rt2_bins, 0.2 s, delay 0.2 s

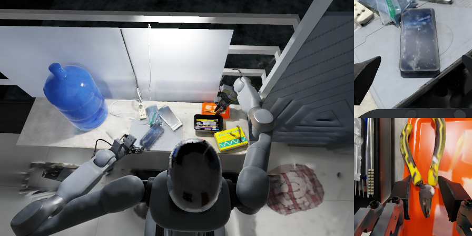R 599 -193 23, -17 41 -90, 98 -3 -19, 35. L 334 290 119, 60 -39 -70, -56 -83 -2, 97. Camera -93 31 1272, 46 3 -89, 4 -100 -1

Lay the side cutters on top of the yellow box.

0 117 125 153 128 127 111 255 128 128 128 128 128 128 0
